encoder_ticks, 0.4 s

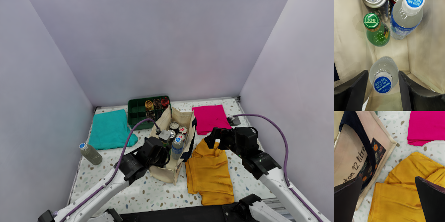R joints 16 54 47 -21 -2 20, 300 -197 231, 83 28 -48, 14 -94 -32, 85. L joints -47 72 62 -36 -11 -10, 250 74 202, 60 -38 -71, -53 -85 0, 49. Camera -42 51 901, 62 -4 -78, -9 -100 -2
2229,2664,2586,1804,2022,2280,85,1514,2872,2759,1641,1927,1931,49

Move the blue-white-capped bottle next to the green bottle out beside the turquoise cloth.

2229,2664,2586,1804,2022,2280,85,1512,2864,2752,1641,1925,1929,50
